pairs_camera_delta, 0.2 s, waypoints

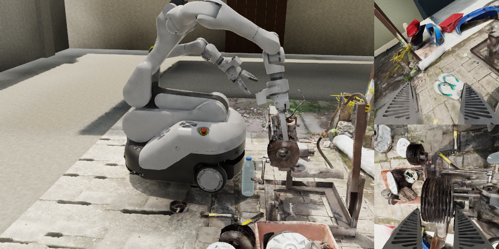R 412 48 1647, 17 98 9, 18 -12 98, 80. L 393 -228 2346, 79 61 9, -45 66 -60, 119. Base. Camera 1056, 0 -94 -34

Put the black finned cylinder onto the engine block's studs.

R: position x=-2 y=-1 z=+1 rotation rx=+0.4 ry=-0.3 rz=-0.1 grip=-20 | L: rotation rx=+0.0 ry=+0.0 rz=-0.1 grip=+1 | base forward=+0 left=+0 turn_left=+0.0
